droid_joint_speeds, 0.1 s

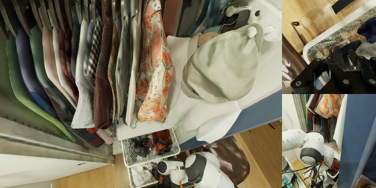R joints -55 67 9 -124 -130 147 112, 216 -235 -269, -14 -32 -94, 50 79 -35, 42. Camera 298 13 1036, 47 -10 -88, -20 -98 1

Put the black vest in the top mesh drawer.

[-0.01, 0.20, -0.04, 0.22, -0.05, 0.03, -0.01, 0.51]
